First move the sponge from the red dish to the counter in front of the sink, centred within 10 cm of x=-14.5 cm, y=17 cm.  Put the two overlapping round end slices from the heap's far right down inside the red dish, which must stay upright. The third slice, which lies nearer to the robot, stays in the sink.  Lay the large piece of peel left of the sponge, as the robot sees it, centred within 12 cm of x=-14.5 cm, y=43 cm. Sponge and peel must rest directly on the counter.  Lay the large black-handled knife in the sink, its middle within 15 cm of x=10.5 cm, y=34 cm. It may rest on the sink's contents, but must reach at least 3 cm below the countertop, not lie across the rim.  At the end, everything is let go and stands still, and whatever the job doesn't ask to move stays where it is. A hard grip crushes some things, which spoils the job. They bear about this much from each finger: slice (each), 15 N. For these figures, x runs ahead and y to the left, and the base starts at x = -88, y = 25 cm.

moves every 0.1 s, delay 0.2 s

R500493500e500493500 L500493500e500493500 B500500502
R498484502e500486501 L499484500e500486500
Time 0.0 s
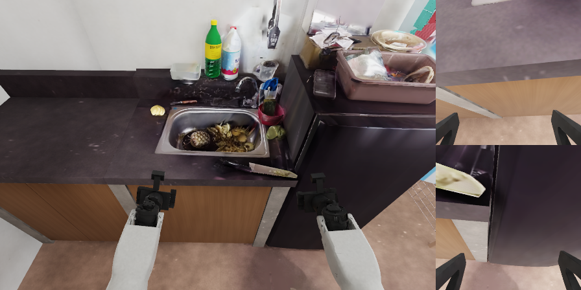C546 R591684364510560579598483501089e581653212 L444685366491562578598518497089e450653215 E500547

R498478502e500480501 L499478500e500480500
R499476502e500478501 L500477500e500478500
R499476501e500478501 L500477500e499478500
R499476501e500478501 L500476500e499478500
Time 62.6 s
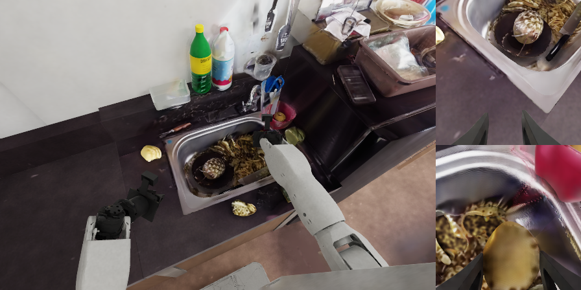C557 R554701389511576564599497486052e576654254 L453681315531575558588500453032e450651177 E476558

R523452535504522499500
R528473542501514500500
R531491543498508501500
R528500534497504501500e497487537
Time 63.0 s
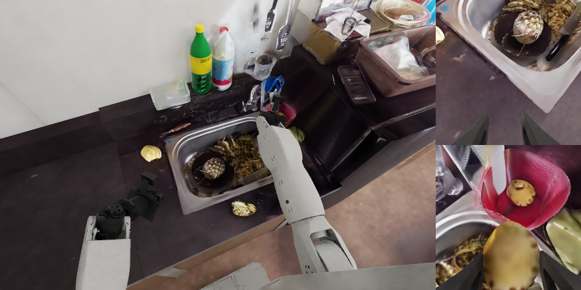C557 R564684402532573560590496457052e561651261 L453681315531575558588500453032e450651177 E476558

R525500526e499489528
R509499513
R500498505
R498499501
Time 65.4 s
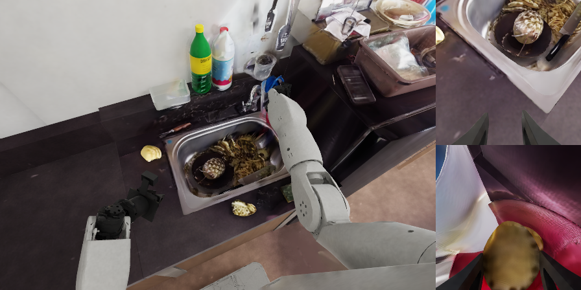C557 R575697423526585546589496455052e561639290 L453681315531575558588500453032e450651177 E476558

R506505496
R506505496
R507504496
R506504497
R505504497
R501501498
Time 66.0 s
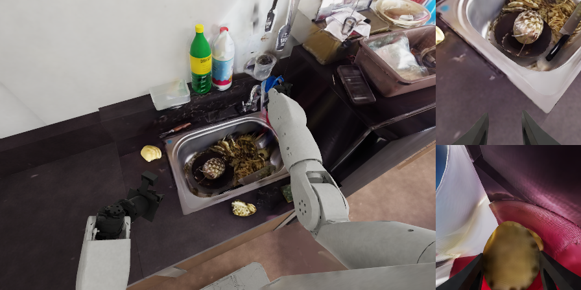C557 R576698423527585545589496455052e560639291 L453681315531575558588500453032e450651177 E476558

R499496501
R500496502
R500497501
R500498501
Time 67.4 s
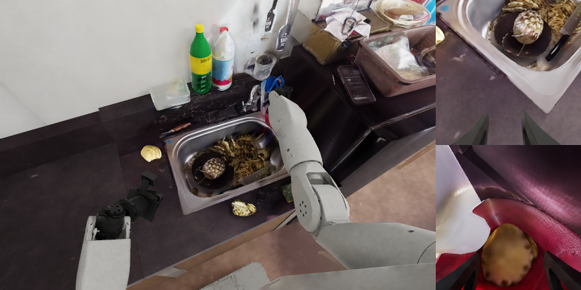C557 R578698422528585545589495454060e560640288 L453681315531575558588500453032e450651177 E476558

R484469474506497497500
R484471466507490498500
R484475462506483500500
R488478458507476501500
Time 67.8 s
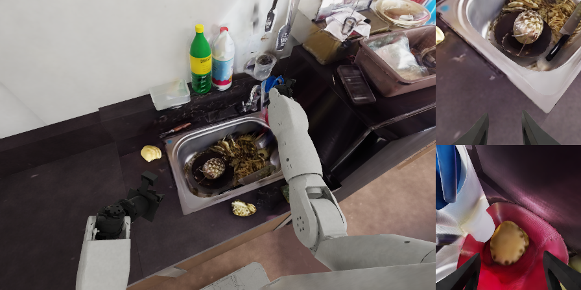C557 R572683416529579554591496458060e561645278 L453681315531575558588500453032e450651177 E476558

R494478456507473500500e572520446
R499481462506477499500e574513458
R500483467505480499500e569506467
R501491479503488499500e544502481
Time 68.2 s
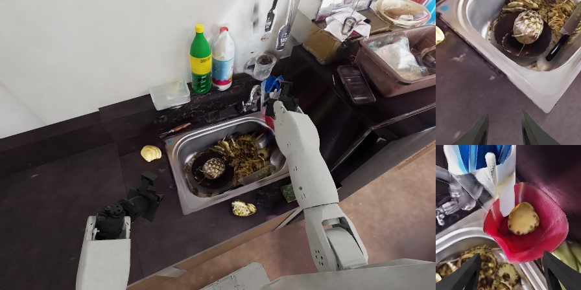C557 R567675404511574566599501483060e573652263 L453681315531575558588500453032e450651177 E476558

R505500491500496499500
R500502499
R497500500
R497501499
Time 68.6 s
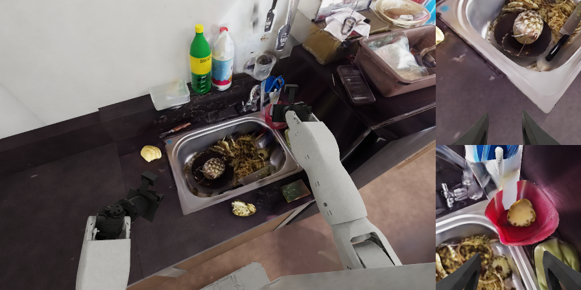C557 R568672398505572569600500493060e587653256 L453681315531575558588500453032e450651177 E476558

R497501499
R498501499
hold
hold
hold
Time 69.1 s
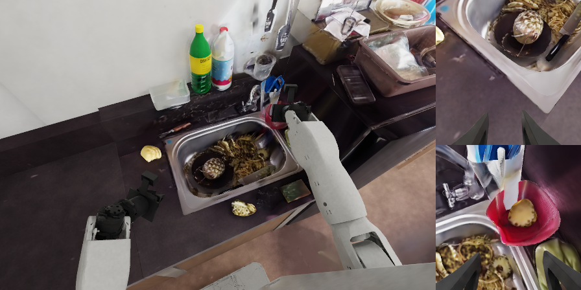C557 R568672398504572569600500494060e587653256 L453681315531575558588500453032e450651177 E476558

hold
hold
hold
hold
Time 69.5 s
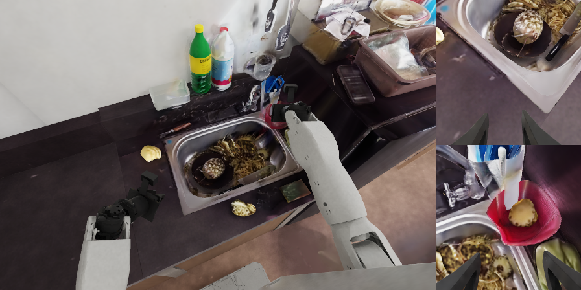C557 R568672398504572569600500494060e587653256 L453681315531575558588500453032e450651177 E476558

hold
hold
hold
hold
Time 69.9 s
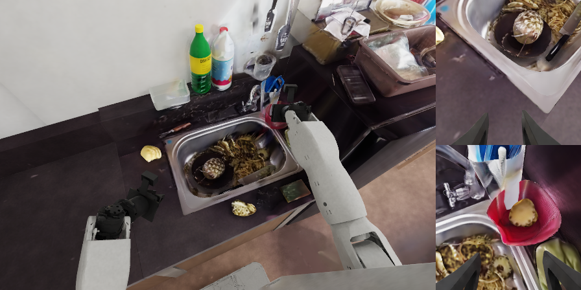C557 R568672398504572569600500494060e587653256 L453681315531575558588500453032e450651177 E476558

hold
hold
hold
hold
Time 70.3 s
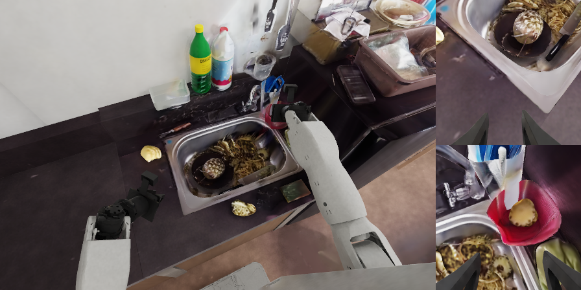C557 R568672398504572569600500494060e587653256 L453681315531575558588500453032e450651177 E476558

done
